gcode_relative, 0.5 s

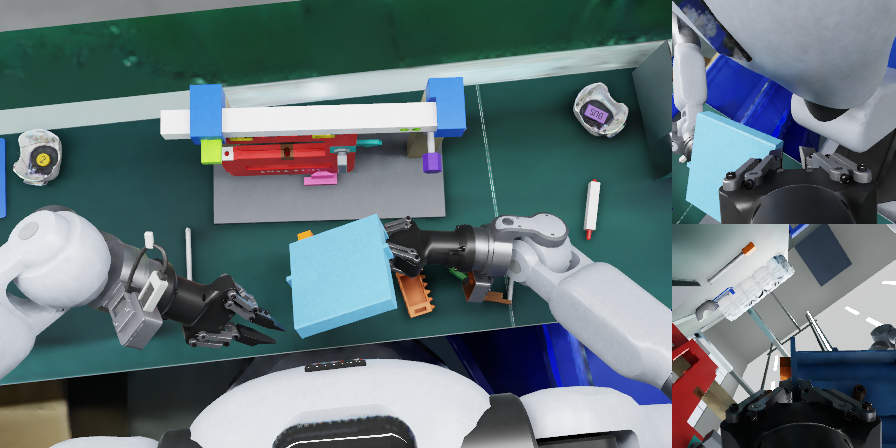R 273 -23 193, 12 98 16, -81 1 58, 6. L 157 71 289, -32 -65 -69, -62 69 -37, 20. Camera 120 -3 1273, 17 -2 -99, -11 -99 0

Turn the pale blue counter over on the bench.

T1 G91 G1 X-8.2 Y3.7 Z-10.6 A-0.3 B10.8 C-2.0 S0.0
T2 G91 G1 X-29.1 Y20.5 Z-31.6 A-3.7 B7.4 C7.5 S19.3
